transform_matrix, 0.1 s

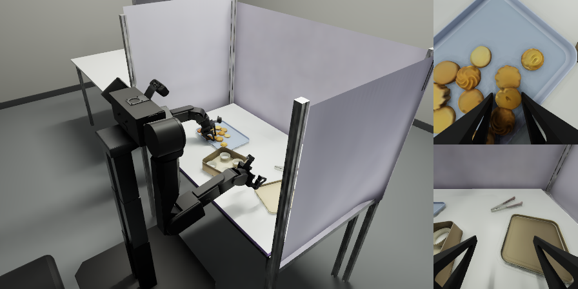R 446 -225 106, 94 0 -35, 0 -100 0, 99. L 540 259 22, 35 -35 -87, -71 -71 0, 48. Camera -396 -1059 1075, 49 67 -56, 81 -59 0
right matrix: 0.353 0.000 0.935 0.446 -0.003 -1.000 0.001 -0.225 0.935 -0.004 -0.353 0.106; gripper: 0.099
left matrix: 0.613 -0.707 0.352 0.540 -0.612 -0.707 -0.354 0.259 0.499 0.002 -0.866 0.022; gripper: 0.048

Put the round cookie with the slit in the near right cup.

right matrix: 0.353 0.000 0.935 0.446 -0.003 -1.000 0.001 -0.227 0.935 -0.004 -0.353 0.107
left matrix: 0.610 -0.708 0.356 0.541 -0.610 -0.706 -0.358 0.256 0.505 0.002 -0.863 0.024; gripper: 0.043
